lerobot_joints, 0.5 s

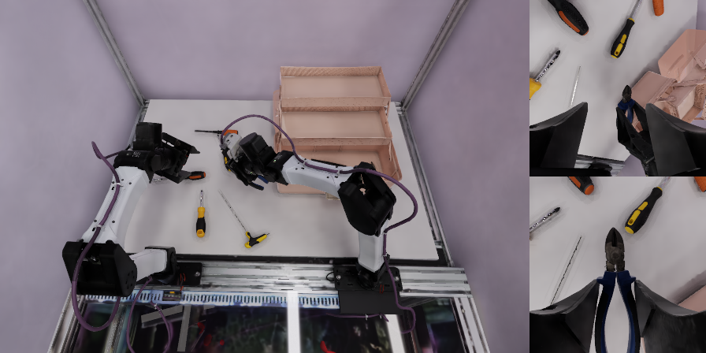R joints 51 109 79 -12 -2 -9, 317 92 122, 45 60 -66, 85 -52 10, 41. L joints -1 66 58 -44 8 -68, 299 246 199, 61 -14 -78, 68 -40 61, 70. Camera -205 -8 944, 52 2 -85, 3 -100 -1
{"right_j1.pos": 51.3, "right_j2.pos": 109.2, "right_j3.pos": 79.1, "right_j4.pos": -11.7, "right_j5.pos": -1.7, "right_j6.pos": -8.6, "right_grip.pos": 45, "left_j1.pos": -1.5, "left_j2.pos": 66.0, "left_j3.pos": 57.8, "left_j4.pos": -43.8, "left_j5.pos": 8.3, "left_j6.pos": -67.7, "left_grip.pos": 76}

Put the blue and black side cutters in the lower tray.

{"right_j1.pos": 38.6, "right_j2.pos": 112.2, "right_j3.pos": 108.6, "right_j4.pos": -39.1, "right_j5.pos": -12.7, "right_j6.pos": -21.0, "right_grip.pos": 0, "left_j1.pos": -1.5, "left_j2.pos": 66.0, "left_j3.pos": 57.8, "left_j4.pos": -43.8, "left_j5.pos": 8.3, "left_j6.pos": -67.7, "left_grip.pos": 77}
